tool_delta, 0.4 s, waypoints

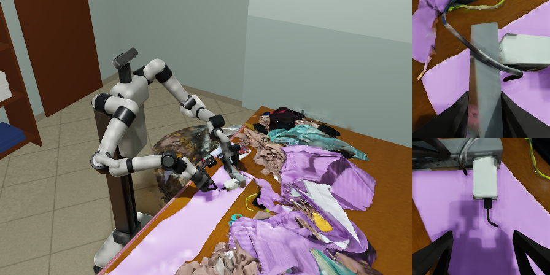R 24 1144 1307, 66 68 32, 43 1 -90, 63. L 132 1159 1424, 31 71 -64, -90 0 -43, 30. Camera 1207, 0 56 83, 100 0 0

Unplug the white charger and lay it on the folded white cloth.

R522503552499502498501 L493504503498498499470
